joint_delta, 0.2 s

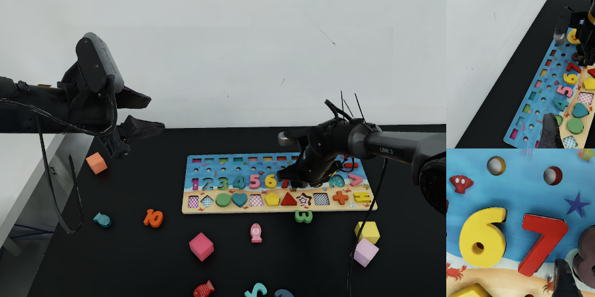R joints 21 137 -96 -4 38 14, 478 -131 20, 24 4 -97, 16 -99 0, 35. L joints 4 89 -70 -61 54 102, 395 159 327, 48 -69 -55, -88 -41 -25, 49. Camera 26 40 642, 68 2 -73, -3 -100 -5

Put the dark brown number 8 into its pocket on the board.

R500501498500503500505 L500500500500500500501
